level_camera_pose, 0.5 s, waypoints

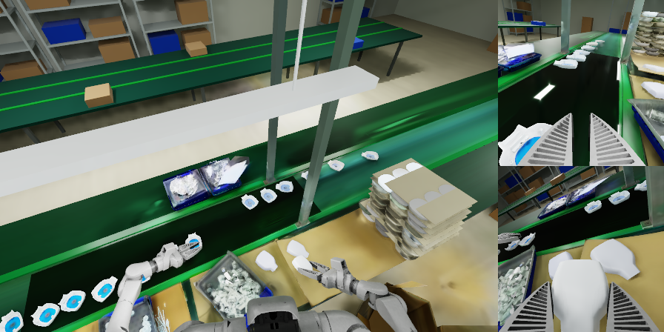R 258 1189 450, -66 53 53, 75 43 50, 84. L -303 1225 580, 72 39 58, 66 -10 -74, 24. Camera 1300, -1 72 70, 100 2 0
R565797363434553553575543550084 L424806395572539558566490426024

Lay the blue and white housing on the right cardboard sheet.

R574804359441556558579525556066 L423807395567549556565497424025
